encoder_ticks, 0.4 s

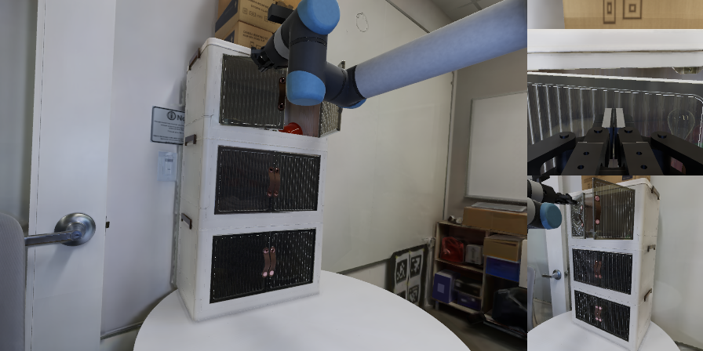R joints -174 -66 74 -188 -108 0, 783 136 751, 98 -22 0, -22 -98 0, 1. Camera 148 546 456, 83 -56 -2, -56 -83 6
67,1292,2892,-85,815,2048,1

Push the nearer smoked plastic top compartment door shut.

34,1307,2868,-76,885,2048,0
